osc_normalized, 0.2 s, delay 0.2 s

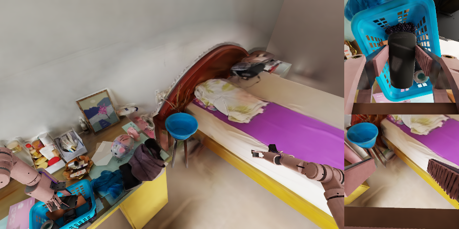R 577 -459 143, 73 0 -68, 0 -100 0, 81. L 333 441 166, 3 -12 -99, -96 -26 0, 46. Base. Camera 58 -1 869, 75 0 -66, -1 -100 -1

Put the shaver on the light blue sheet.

[0.000, 0.000, 0.000, 0.000, 0.000, 0.000, -1.00, -0.132, 0.302, 0.010, 0.050, 0.030, 0.086, 1.00, 0.000, 0.000, 0.000]
